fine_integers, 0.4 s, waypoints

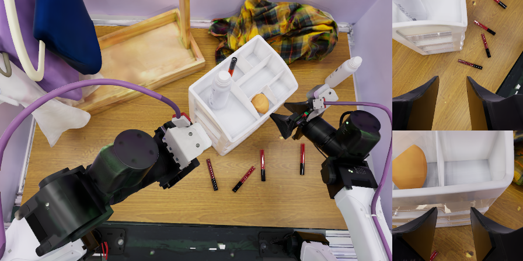R 368 -231 188, 75 60 -30, 62 -78 -2, 45. L 228 15 312, 45 -67 -58, -83 -56 0, 39. Camera 146 -4 826, 24 0 -97, 2 -100 1
36810,-23106,18794,-21287,-7262,-15595,4544,22758,1493,31161,21788,-11598,11155,3892

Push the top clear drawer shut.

36901,-23114,19091,-21206,-7365,-15704,4632,22745,1482,31162,21784,-11603,11153,3792
